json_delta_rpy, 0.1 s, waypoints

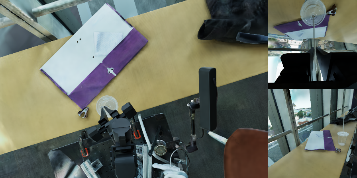R 457 -27 260, 73 24 -64, -29 96 2, 4. Camera 470 -140 1146, 3 -2 -100, -30 -95 1

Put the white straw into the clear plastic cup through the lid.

{"arm": {"position": {"x": -1.3, "y": -0.3, "z": -17.5}, "rotation": {"roll": 0.2, "pitch": -0.2, "yaw": 0.0}, "grip": 0.00}}
